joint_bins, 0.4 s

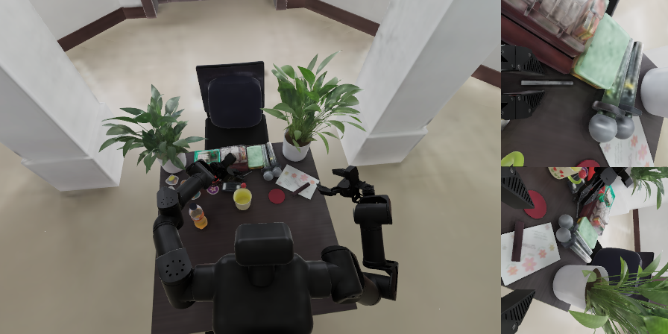R joints 7 -35 -26 -126 -12 57 59, 478 -332 217, 63 52 -58, 63 -77 0, 108. L joints -69 26 -88 -54 52 26 -30, 612 62 23, 30 -52 -80, -86 -51 0, 24. Camera -106 32 1323, 51 -2 -86, -4 -100 0

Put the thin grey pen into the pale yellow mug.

128 128 128 128 128 128 128 255 130 127 128 132 127 125 128 0
